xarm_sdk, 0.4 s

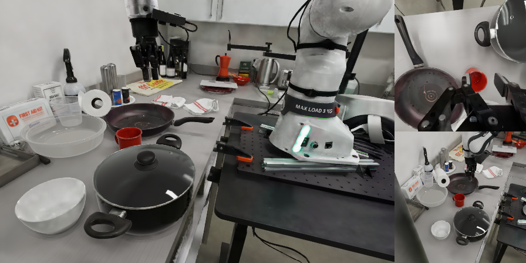R 454 -22 285, -14 5 -99, 13 99 4, 45. Camera 170 565 434, 18 -87 -46, -97 -24 7
arm.set_servo_cartesian([454.4, -22.0, 285.5, 177.8, -8.2, 173.0])
arm.set_gripper_position(433)

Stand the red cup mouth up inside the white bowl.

arm.set_servo_cartesian([569.5, 22.3, 190.1, 179.7, -15.0, 173.1])
arm.set_gripper_position(438)
